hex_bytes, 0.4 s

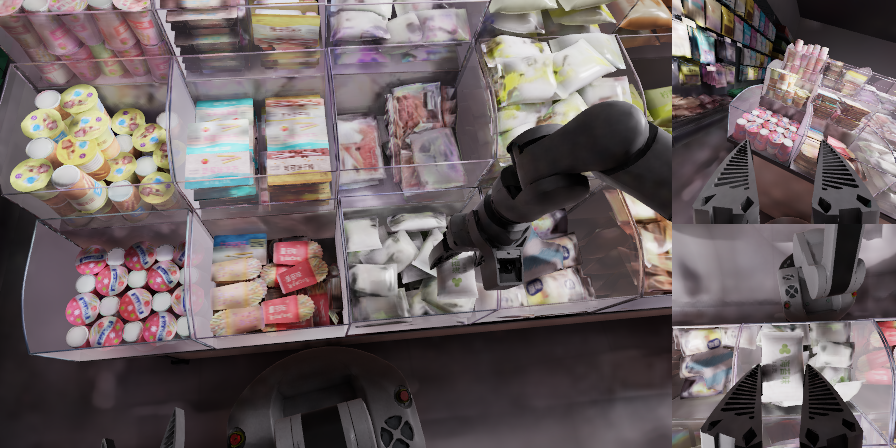R 245 720 237, -1 100 1, -100 -1 -7, 75. L -283 717 -47, -23 36 90, 89 -30 35, 119. Base. Camera 948, 3 92 40, 100 -3 0

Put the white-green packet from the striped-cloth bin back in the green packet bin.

837785BC68168967F36AB800800800800800800023800800800
